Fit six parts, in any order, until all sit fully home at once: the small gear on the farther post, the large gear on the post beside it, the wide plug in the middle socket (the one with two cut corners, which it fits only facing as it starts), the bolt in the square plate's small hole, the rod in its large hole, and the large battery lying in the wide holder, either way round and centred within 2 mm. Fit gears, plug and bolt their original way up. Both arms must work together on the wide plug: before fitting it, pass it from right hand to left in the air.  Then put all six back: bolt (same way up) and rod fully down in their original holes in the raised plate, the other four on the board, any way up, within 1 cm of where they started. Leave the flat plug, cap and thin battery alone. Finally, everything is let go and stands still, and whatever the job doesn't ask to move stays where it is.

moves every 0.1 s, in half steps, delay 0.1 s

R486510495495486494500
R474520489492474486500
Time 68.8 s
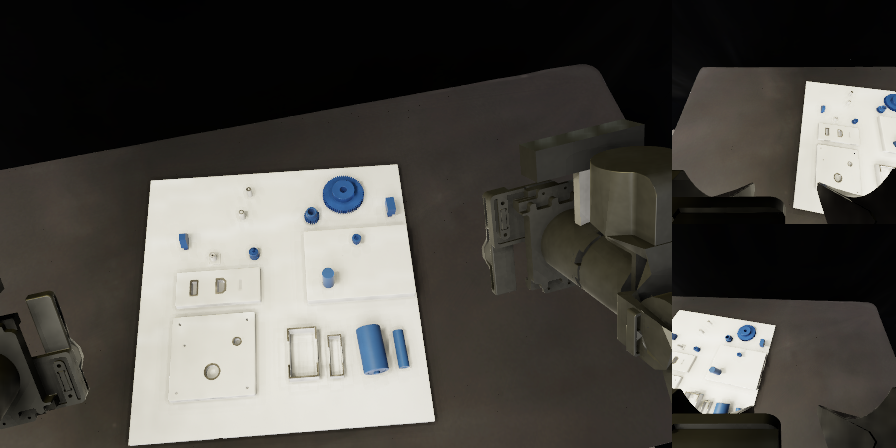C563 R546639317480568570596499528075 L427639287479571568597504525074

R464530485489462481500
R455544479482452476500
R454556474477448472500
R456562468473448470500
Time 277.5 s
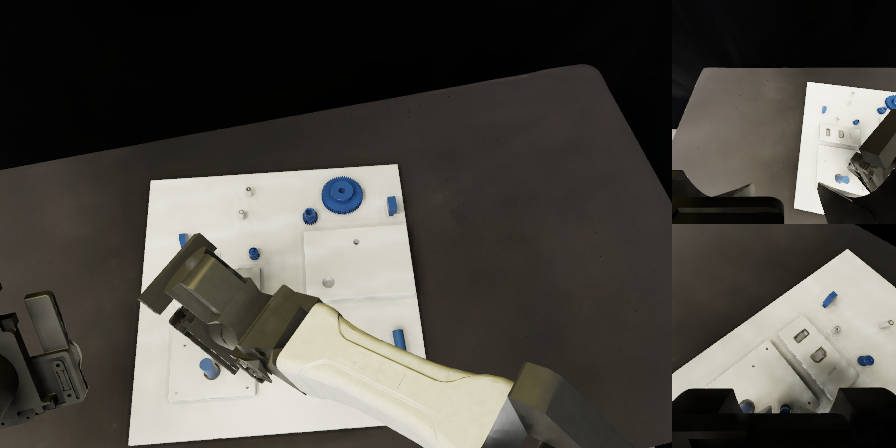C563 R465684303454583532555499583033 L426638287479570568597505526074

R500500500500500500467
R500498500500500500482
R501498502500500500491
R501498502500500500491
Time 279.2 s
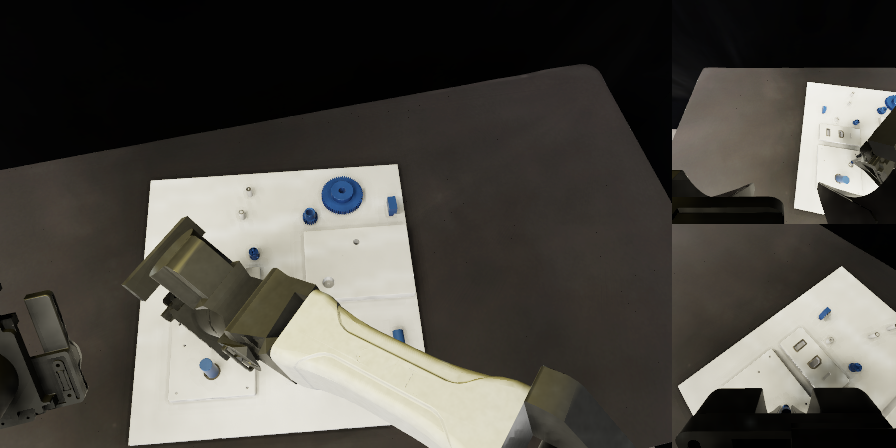C563 R462673304452582532555499583010 L426638287479570568597505526074

R569440533495514494491
R584456550494520492491
R582460551498522494491
R580462551498520497491
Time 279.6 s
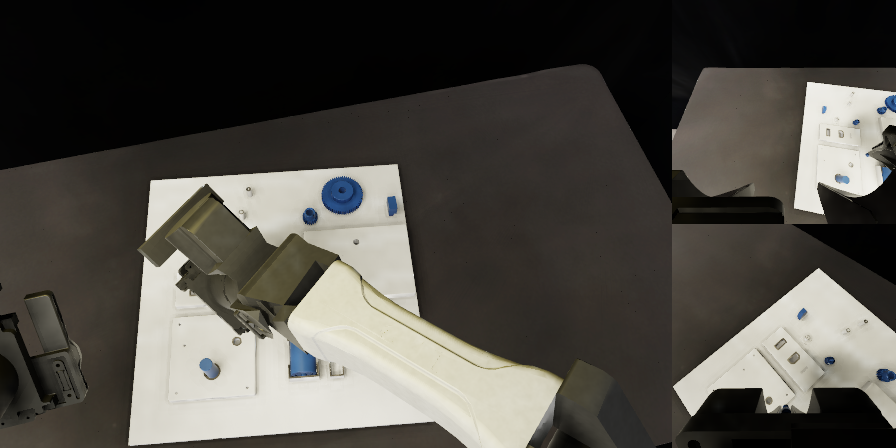C563 R472671312459585533562500578010 L426638287479570568597505526074

R574460550499520498491
R578460552499522498491
R556458536502516499491
R557456537503516500491
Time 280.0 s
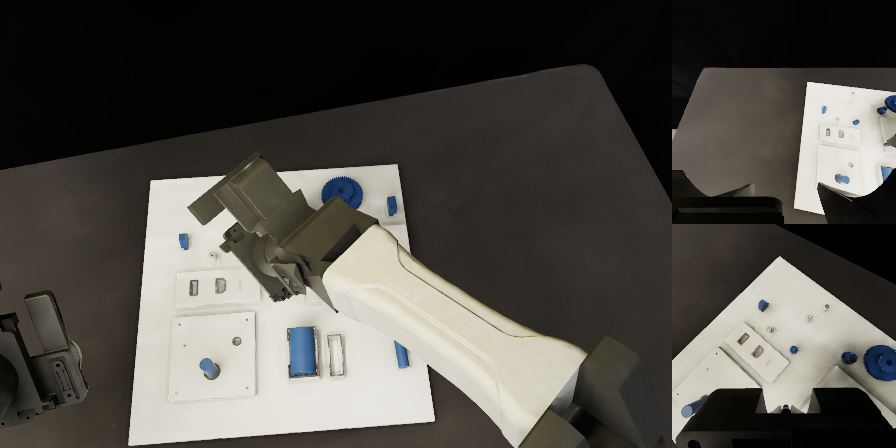C563 R481672319464586535570500572010 L426638287479570568597505526074

R559456543503516500491
R566458553502520499491
R554458542503516500491
R559466546502518499491
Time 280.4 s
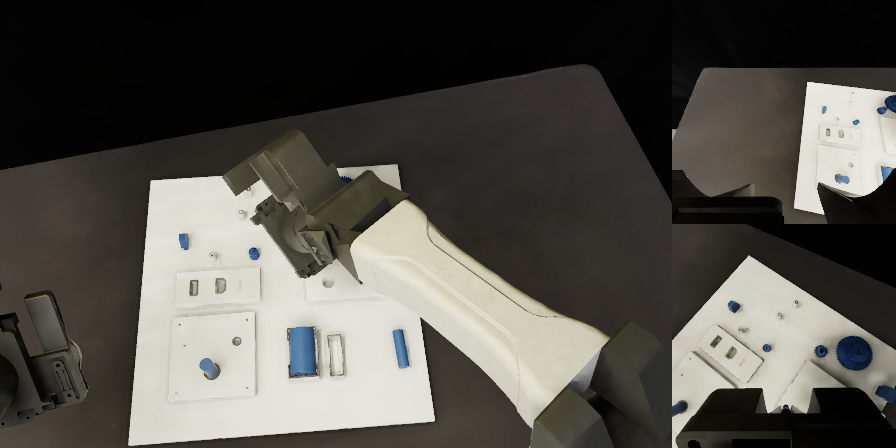C563 R489670327468587538576500565010 L426638287479570568597505526074

R564482542498518497491
R561484542496518495491
R559496543496518495491
R557510540495518494491
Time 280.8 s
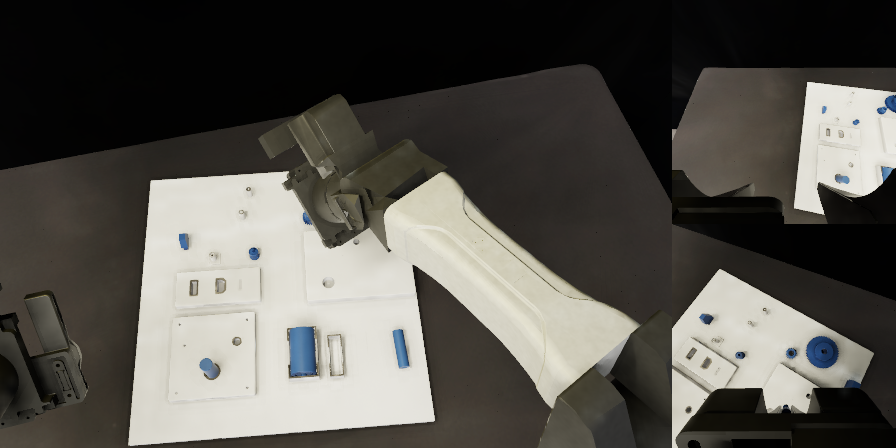C563 R497667335470586542581500558010 L426638287479570568597505526074

R544518522492512493491
R530528510492508493491
R518530504496504495491
R514530502
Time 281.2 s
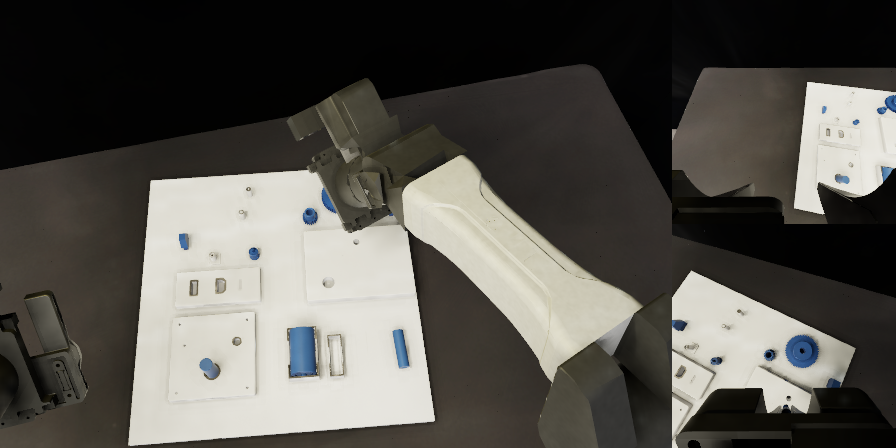C563 R503670339474587542585500553010 L426638287479570568597505526074

R511530502
R508530501
R506524505
R506528505
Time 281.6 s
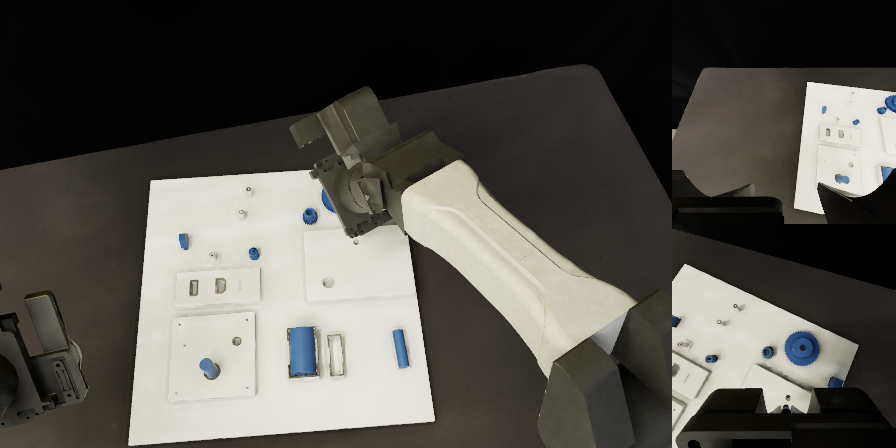C563 R504673339475588541585500553010 L426638287479570568597505526074

R508528504
R505526504
R505528504
R505522504
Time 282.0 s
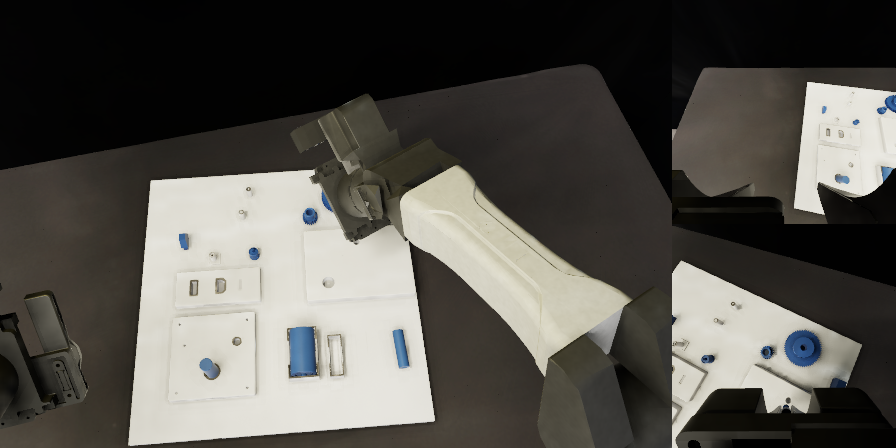C563 R504675339475588541585500553010 L426638287479570568597505526074

R505520504
R507516502
R507514502
R508514501
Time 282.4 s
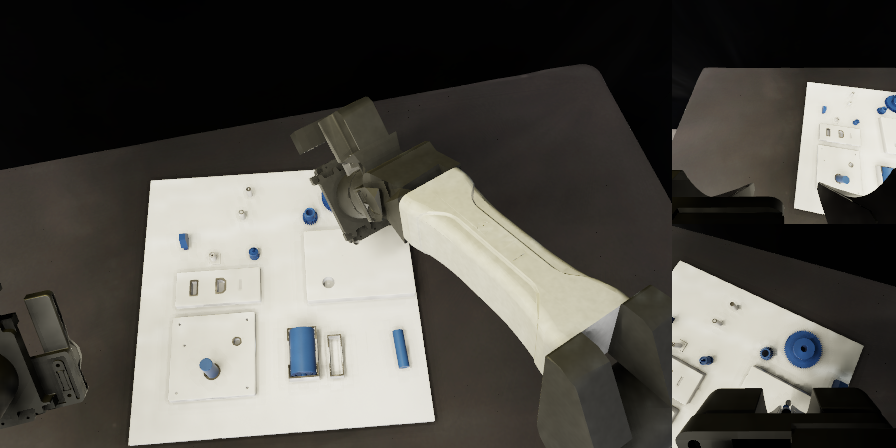C563 R503676339474587541585500553010 L426638287479570568597505526074

R508514501
R507514500
R506510501
R506506501
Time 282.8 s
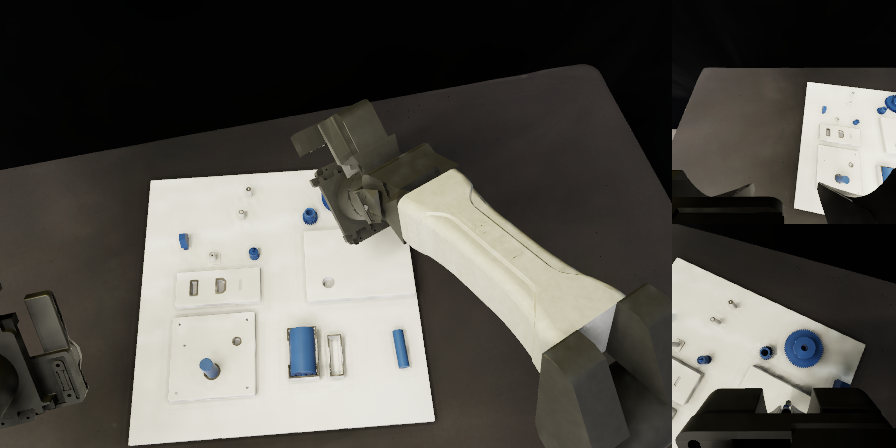C563 R504678339475588541585500553010 L426638287479570568597505526074

R502500503
R502498503
R502496503
R501498502
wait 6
R503502500500496497491
R503506500501492494491
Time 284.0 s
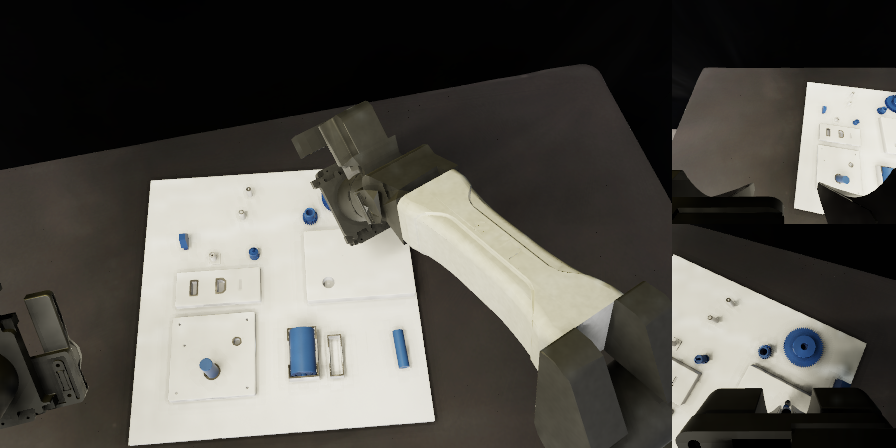C563 R504679339475588540585500553010 L426638287479570568597505526074

R503510500501492494491
R502512499499496496491
R502516499
R503518498
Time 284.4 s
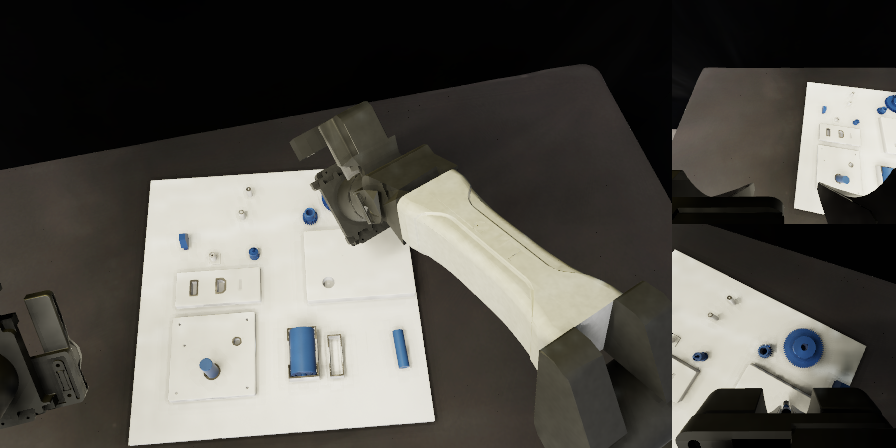C563 R504679339475588540583498555010 L426638287479570568597505526074

R502516496496498498491
R502514496
R500510497
R500508497
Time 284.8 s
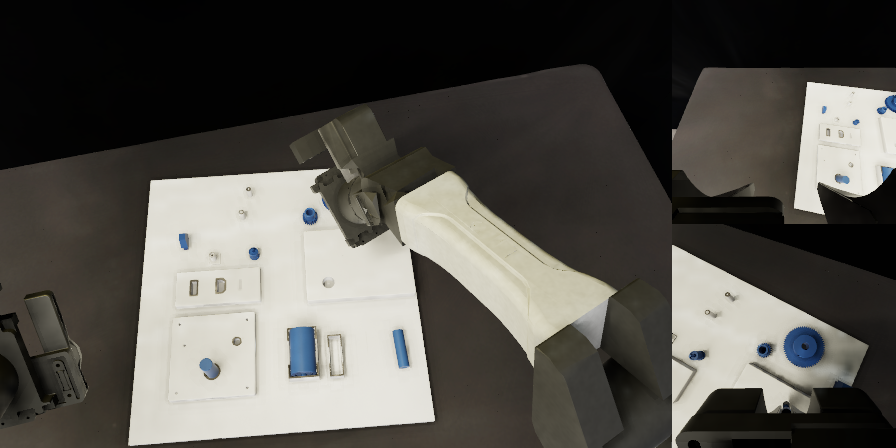C563 R505681339476589540583498556010 L426638287479570568597505526074

R500506497
R500506497
R500504497
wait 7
R500504500
R498504501
R498504504500502500491
R496504505
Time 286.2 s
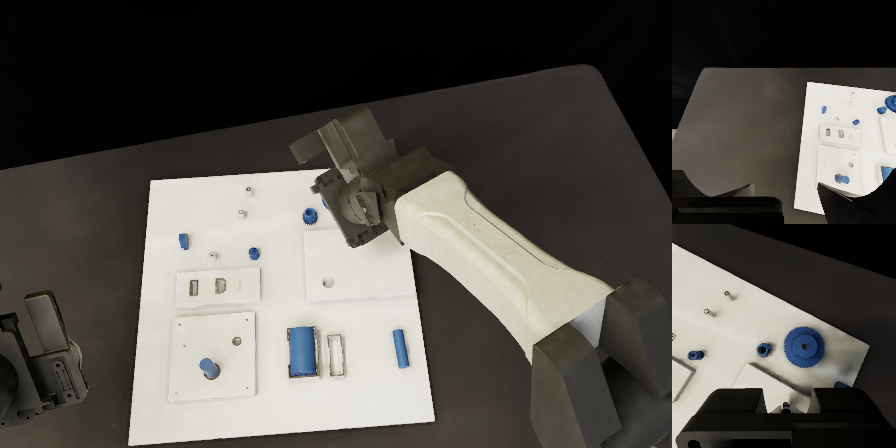C563 R505681339476589539583498556010 L426639287479570568597505526074

R496504505503502500491
R495504506
R495506506
R495506506
R495506506
R496506505
R497508502
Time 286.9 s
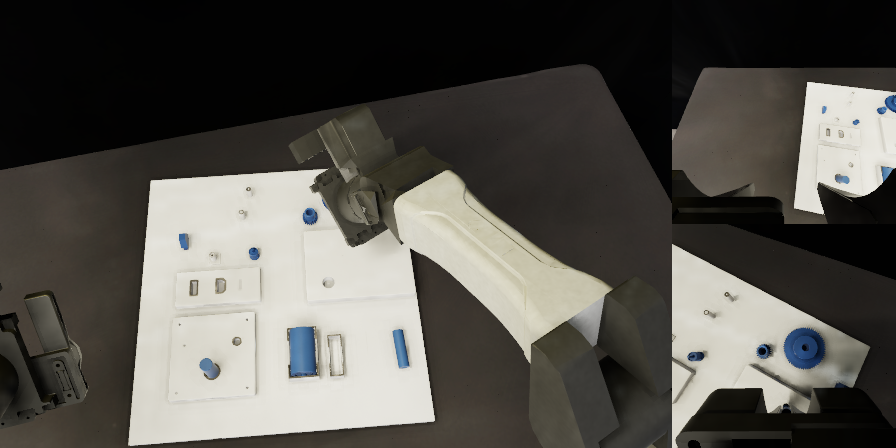C563 R504681339476589540583498556010 L426639287479570568597505526074

R500506500500500500491
R500502497
R500504497499500498491
R501504494504500502491
R502506493508500504491
R504508492510500507491
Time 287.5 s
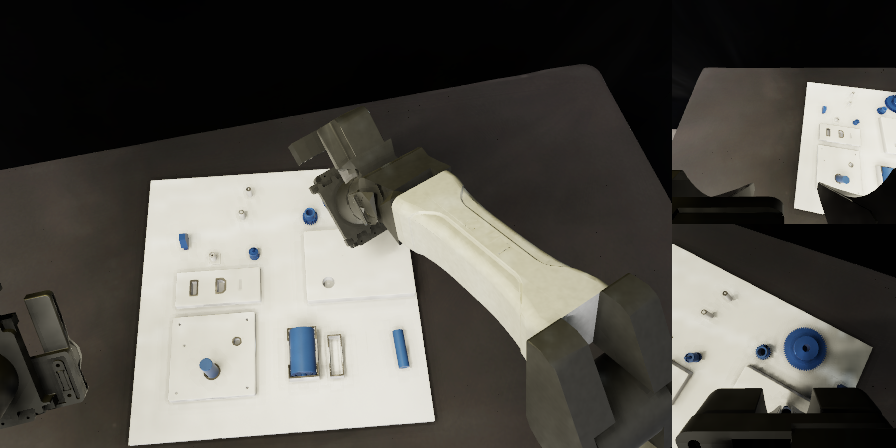C563 R504682340475588540583498556010 L426639287479570568597505526074

R504508492512500506491
R504510492509500506491
R504510492509500506491
R502510493509500506491
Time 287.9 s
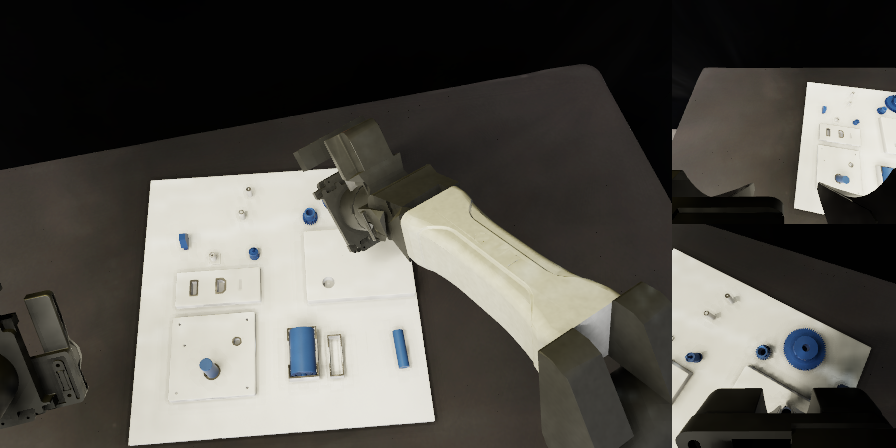C563 R504683339472585545583497556010 L426639287479570568597505526074

R502508493508500504491
R502500496505500504491
R502500496
R502498496
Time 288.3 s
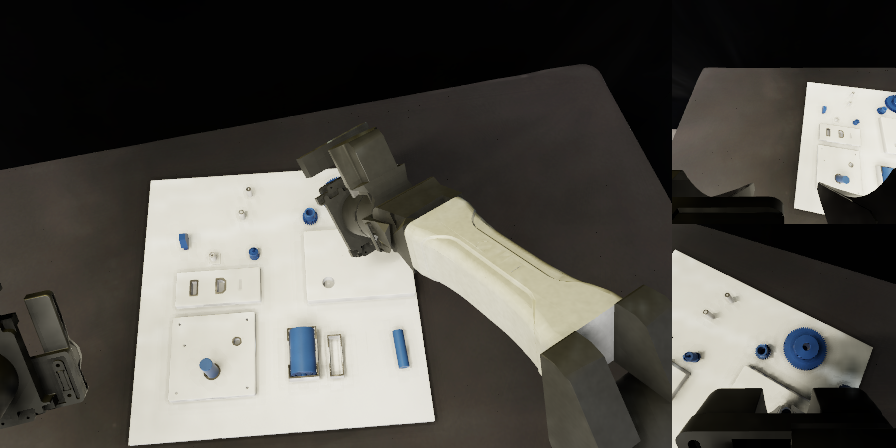C563 R504684339471584547583497556010 L426639287479570568597505526074

R501498494
R502498496
R504498495
R504498495
R501500494
R501494494
R502490493
R504490495504500502525
R502490496504500502525
R501490494504500502523
R499484498
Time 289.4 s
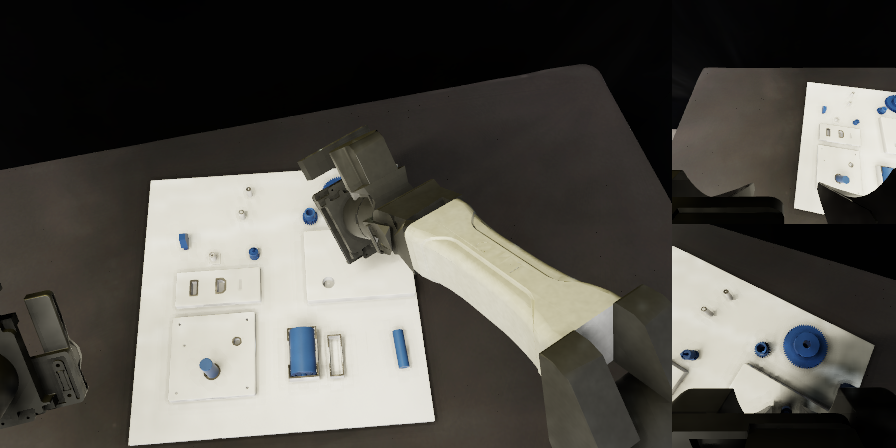C563 R505685339472584546583497556034 L426639287479570568597505526074

R499482498
R499482498
R500482500
R500470500
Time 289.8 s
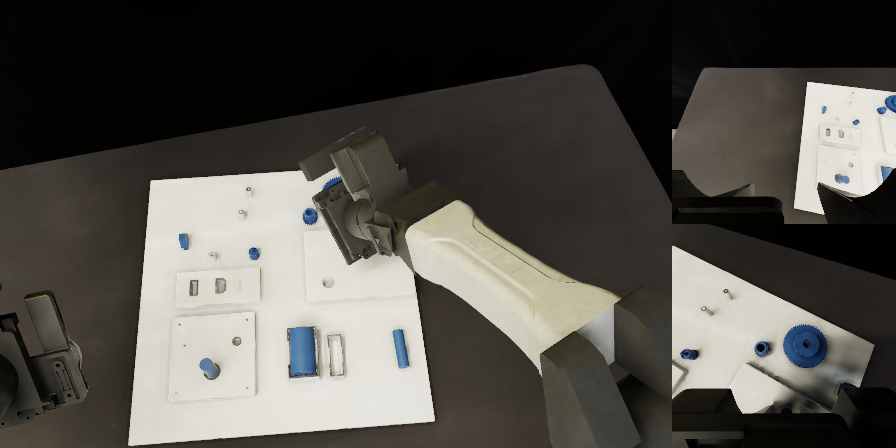C563 R505685339471584547583497556035 L426639287479570568597505526074

R500458500
R500440500
R500424500
R497408502
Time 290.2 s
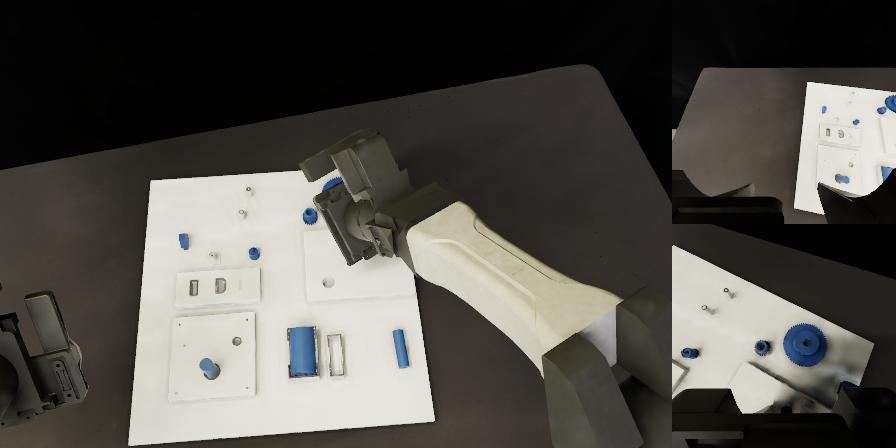C563 R505685338472584546583497556035 L426639287479570568597505526074

R495396506
R498396504
R502402499
R494418485
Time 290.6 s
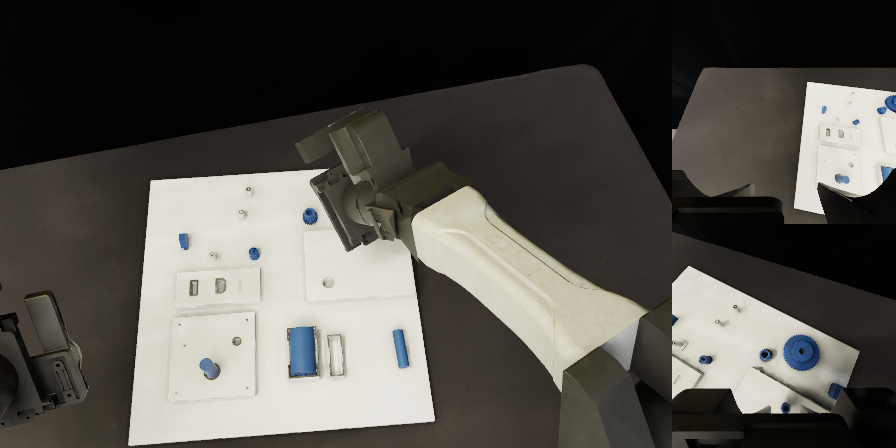C563 R504675340470583548583497556035 L426639287479570568597505526074

R485430474
R468444454498492497500
R445450436496482498500
R454454447499484498500
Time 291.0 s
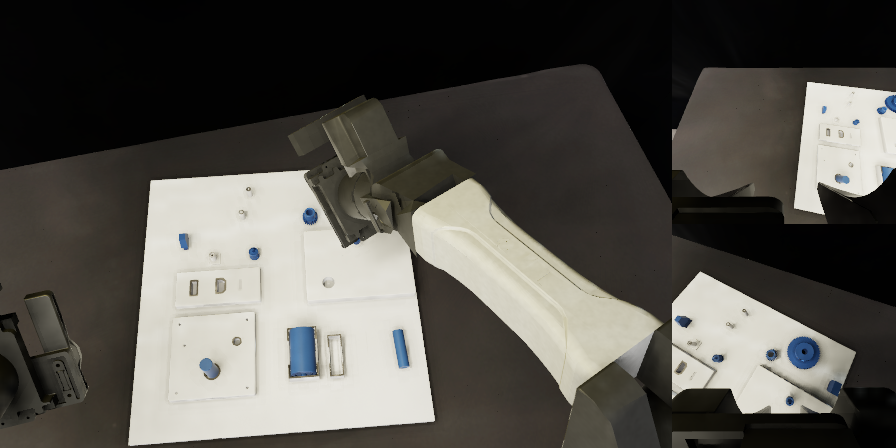C563 R502670337470584546582497558035 L426639287479570568597505526074

R451454447499484498510
R451454447500486500510
R440454440500484500505
R452456451501486502500
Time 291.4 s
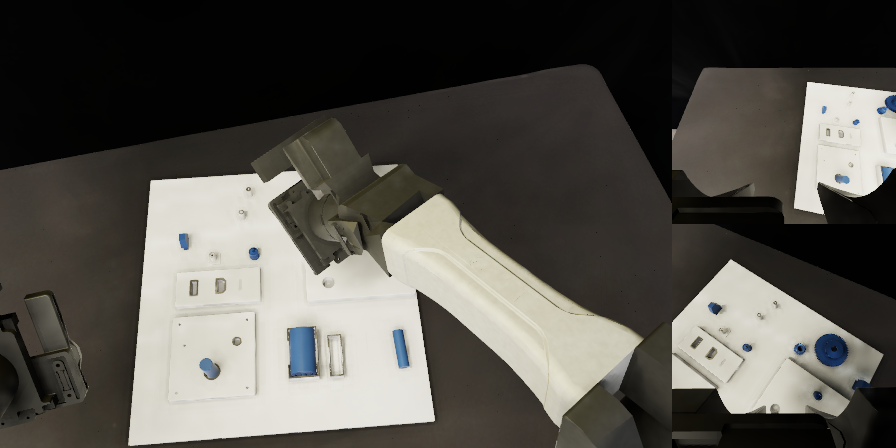C563 R494670328468586541576497565045 L426639287479570568597505526074

R450458450501486502500
R450460450500488500500
R440458442500484500500
R449462451500488500500
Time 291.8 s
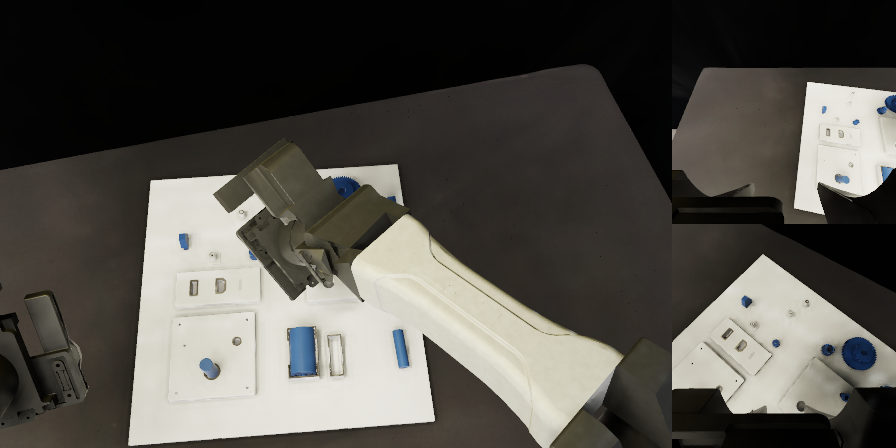C563 R486669320465586537569497572044 L426639287479570568597505526074

R448472446497488500500
R452482446495488496500
R446486440495486496500
R433494433494482495500
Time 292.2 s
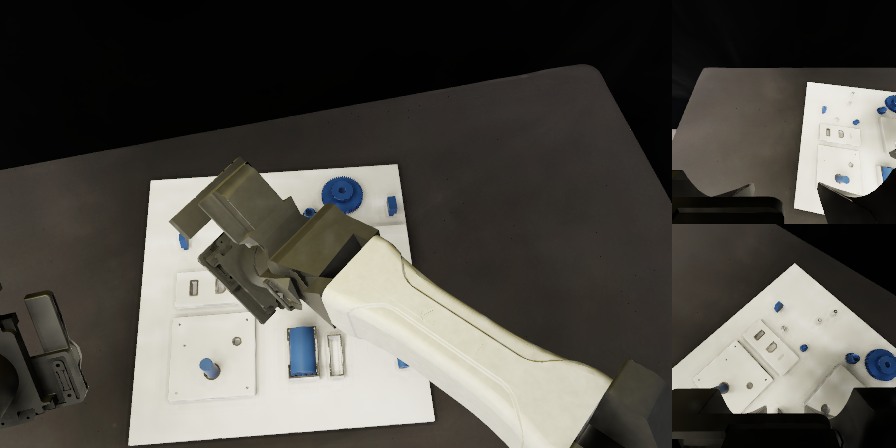C563 R477664312461585534563498578044 L426639287479570568597505526074

R432506428491482492500
R440510432490484490500
R446514433490482490500
R448512434490480490500
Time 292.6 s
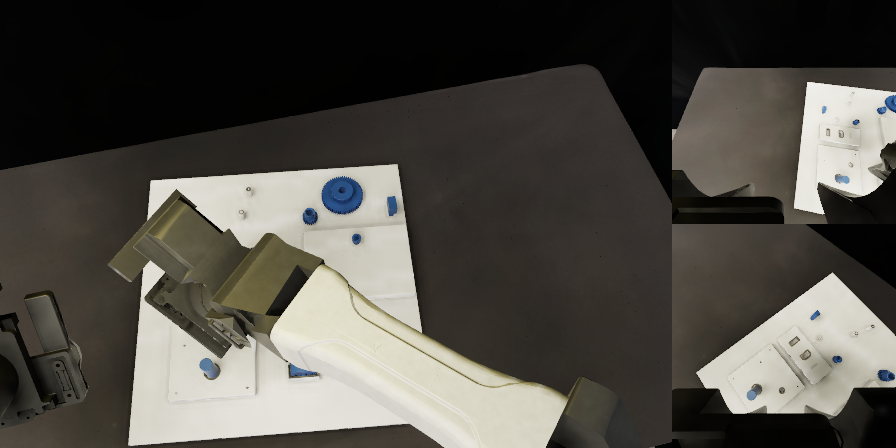C563 R466664302458586528553498585044 L426639287479570568597505526074

R454522442491484492500
R463532450494490492500
R482550466494496492500
R491560482495500494500
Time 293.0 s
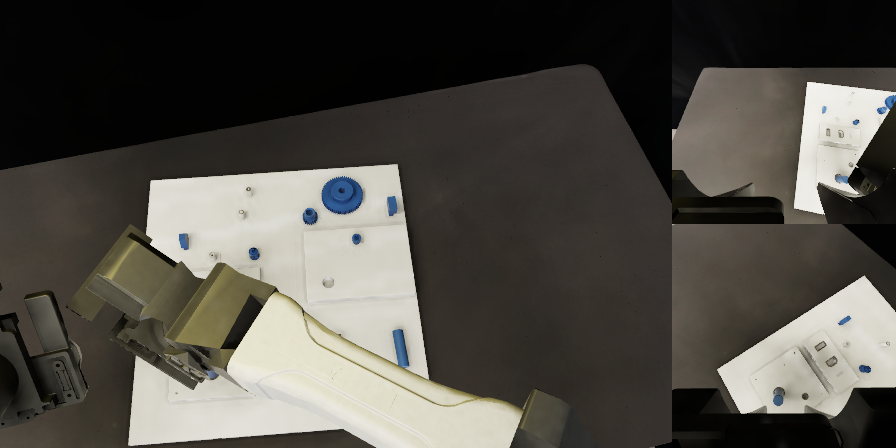C563 R458667294458588523546498589044 L426639287479570568597505526074

R496552491495502496500
R494552495
R487546500
R487546500
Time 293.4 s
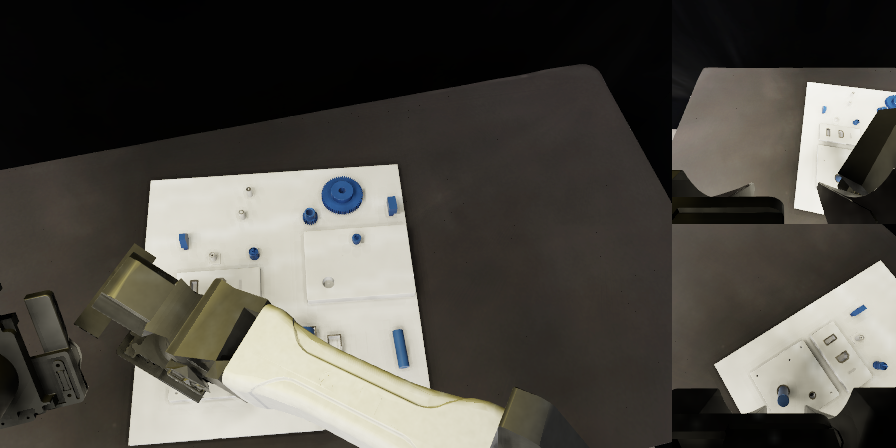C563 R460673292460589522546499589044 L426639287479570568597505526074

R487538500
R487532500
R486528501
R489532498
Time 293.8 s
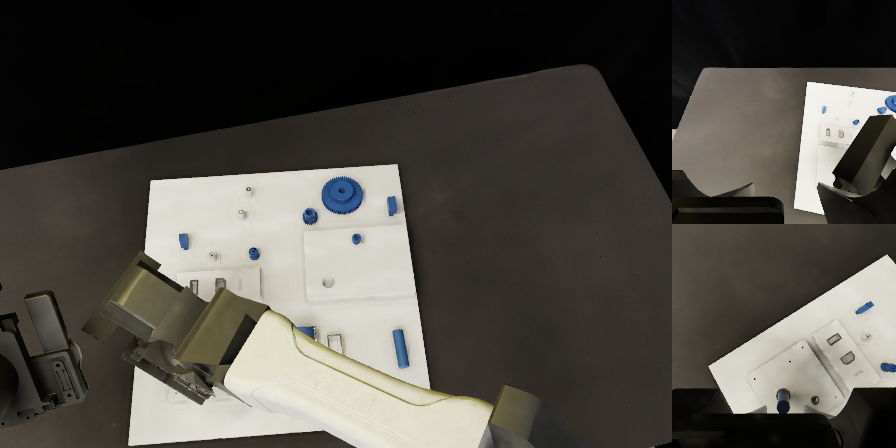C563 R459677293459589522546499589044 L426639287479570568597505526074

R490534497
R492536496
R492538496
R492532496
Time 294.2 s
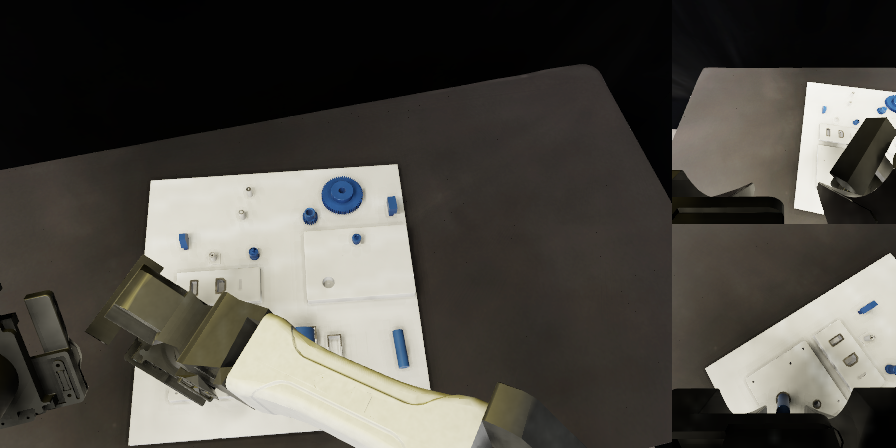C563 R459679293459588523546499589044 L426639287479570568597505526074

R492526496
R493520498
R492518496
R495518496
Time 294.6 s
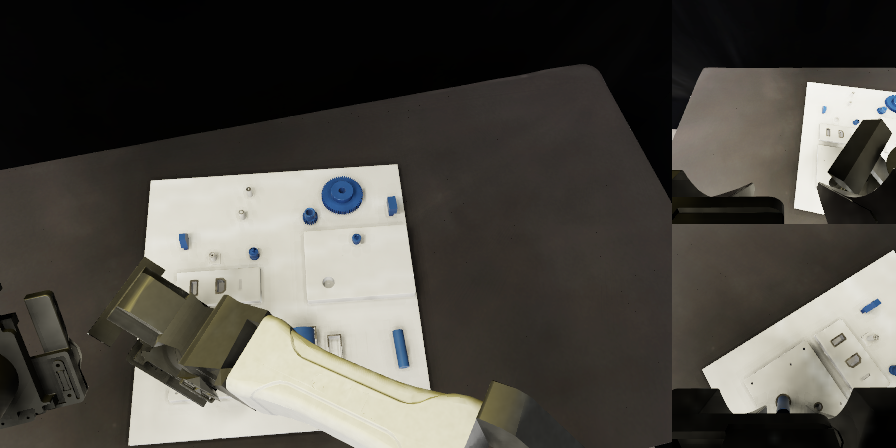C563 R459680293459588523546499589044 L426639287479570568597505526074

R495518496
R496516495
R495508496
R495500496
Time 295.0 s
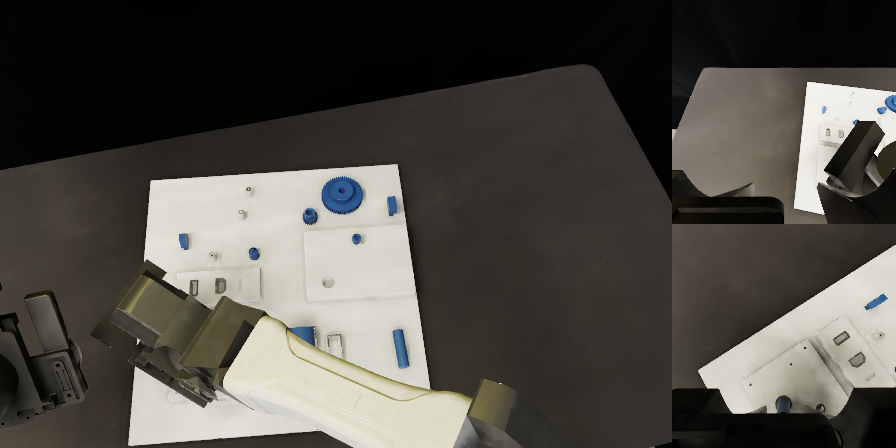C563 R459683293460589522547499588044 L426639287479570568597505526074

R495496496
R493494498
R494494499
R496494501
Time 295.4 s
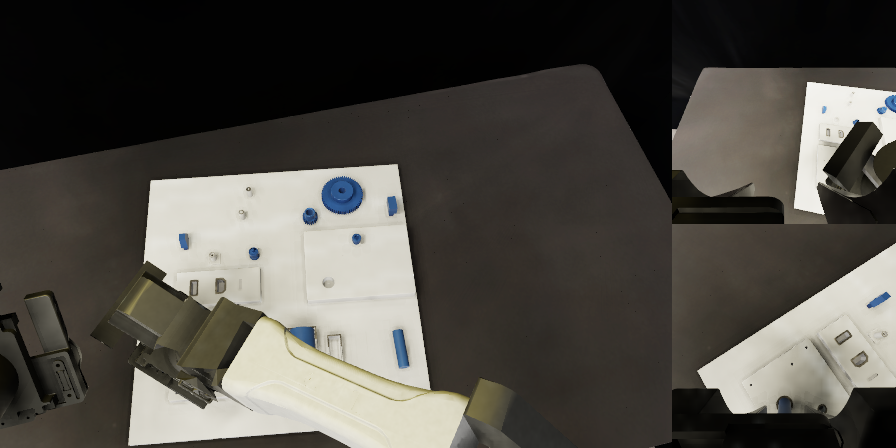C563 R459683292460589522547499588044 L426639287479570568597505526074

R497494502
R497494502
R497494502
R497494502
R497496502
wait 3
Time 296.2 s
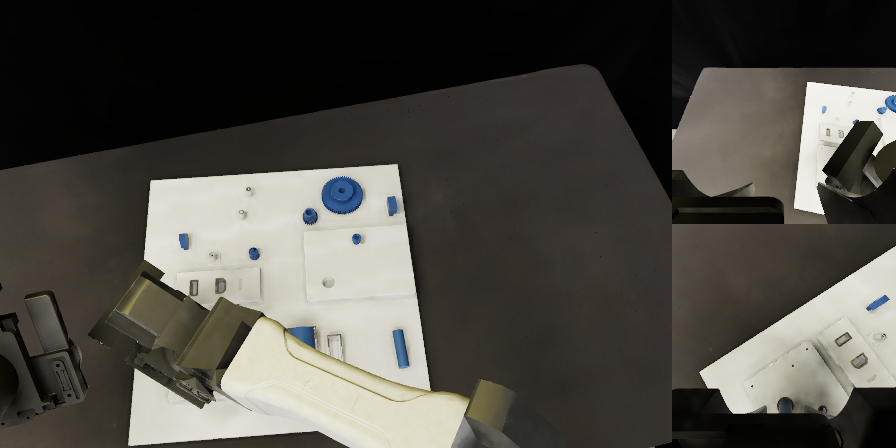C563 R458683292460589522547499588044 L426639287479570568597505526074

hold
R502500499500498500460
R502500499500498500460
R502500499500500500470
R503500500502500499487
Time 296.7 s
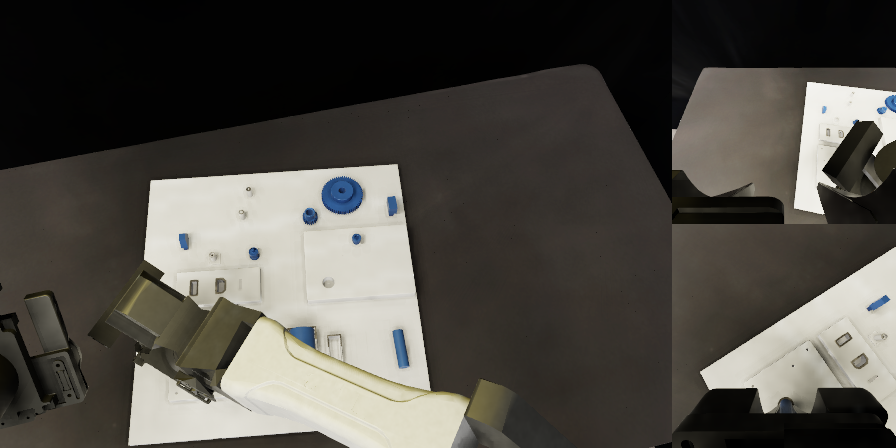C563 R458683292459589522547500588014 L426639287479570568597505526074

R501500502502500499487
R503500500500500500488
R501500502
R502500499
R502500499
R503500500
R502496499
R502490499
R503484500501500502490
R503476500
R503466500502500503490
R504454499
R504438499
R502420499
R504412499
R504410499501500502490
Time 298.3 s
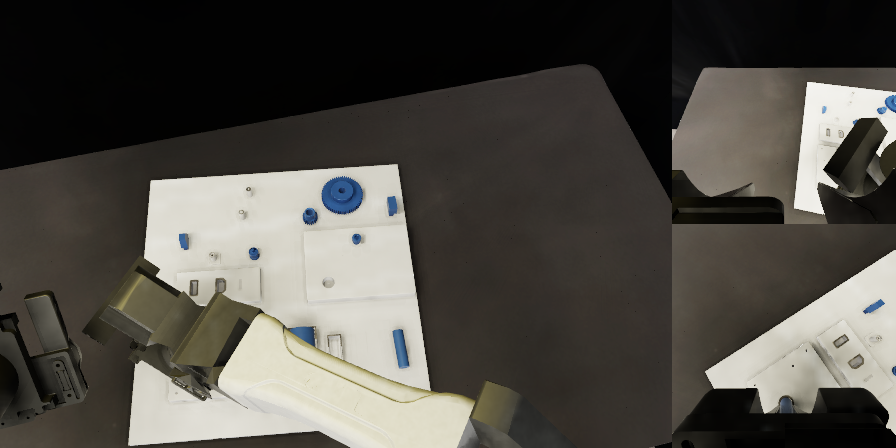C563 R457679293459588522547500589014 L426639287479570568597505526074

R515418496
R522426496498500494490
R550444513496506491490
R573462531493514488490
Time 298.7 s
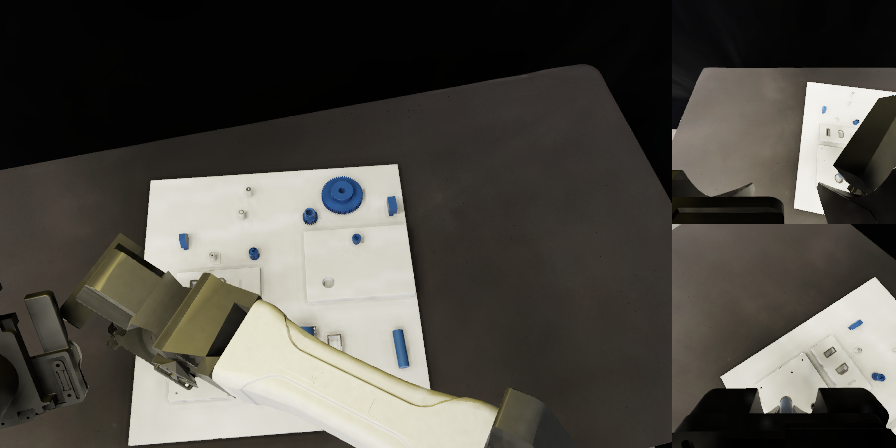C563 R455668294456587523547500589014 L426639287479570568597505526074

R592480544492518486490
R602482557492524489490
R600478558494524492490
R577476530495516494490
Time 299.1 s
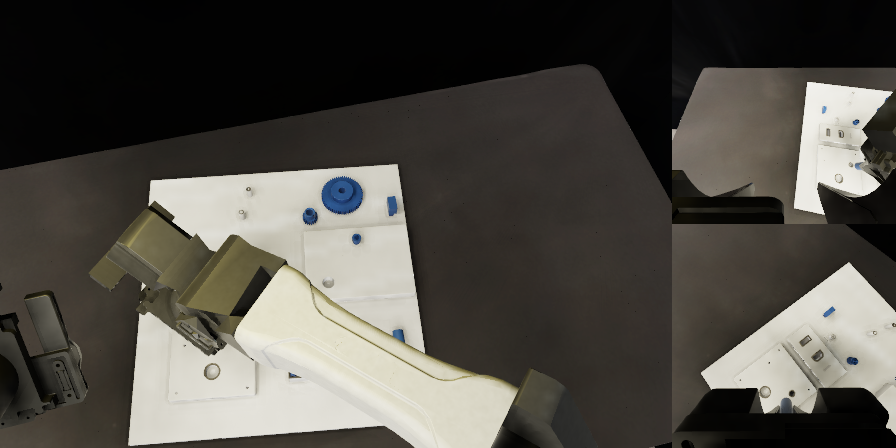C563 R464668302463590525555500584014 L426639287479570568597505526074

R573476525495516494490
R576478529496518495490
R589480536495520494490
R580480531495518494490
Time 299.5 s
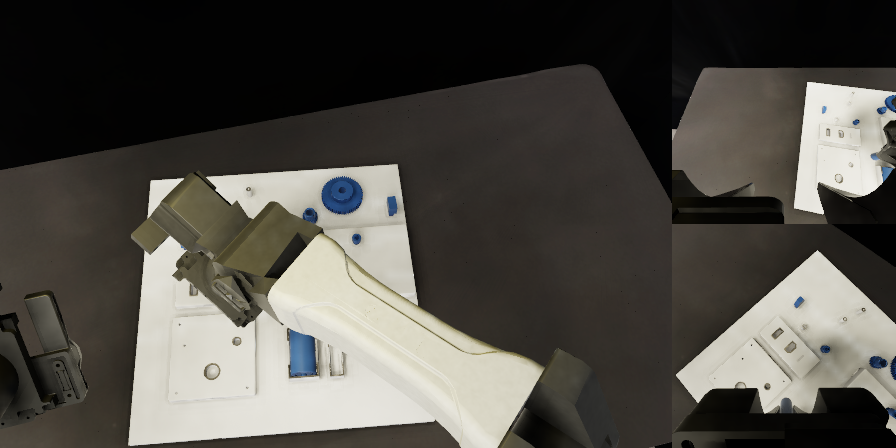C563 R473668309467591526561500579014 L426639287479570568597505526074

R582480537496520495490
R582480534495520496490
R585482534494522495490
R581486532494520495490
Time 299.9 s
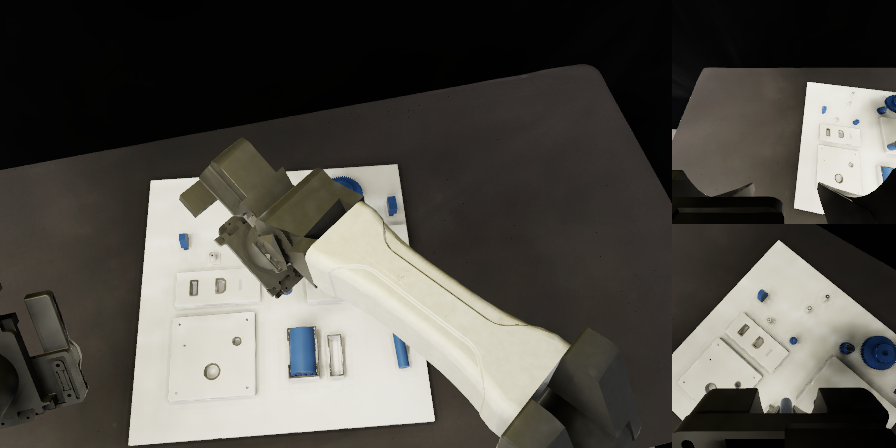C563 R483668317472592528569500572014 L426639287479570568597505526074

R577492530495520494490
R559492516496514495490
R541506502496508495490
R532518493496504495490
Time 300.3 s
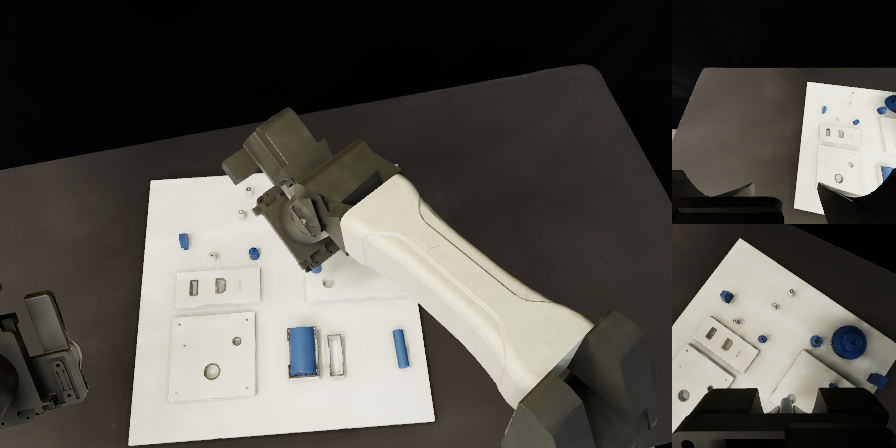C563 R491669324475592529576500565014 L426639287479570568597505526074

R524522492
R517508500
R509498506505502504490
R506494508506502505490
